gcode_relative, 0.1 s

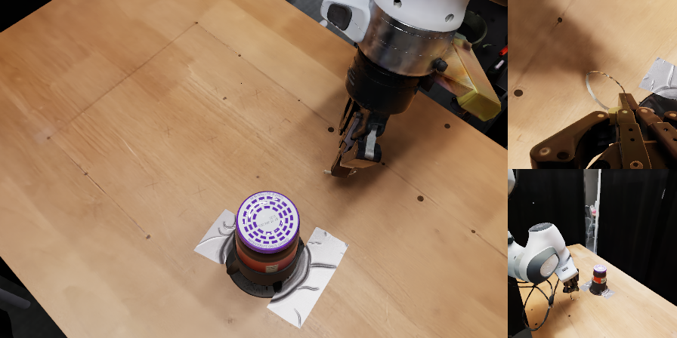R 528 105 65, 35 8 -93, 69 65 32, 1. Camera 796 236 597, -31 -34 -89, -74 67 0

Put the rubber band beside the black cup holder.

G91 G1 X0.0 Y0.0 Z0.0 A0.0 B0.0 C0.0 S0.0
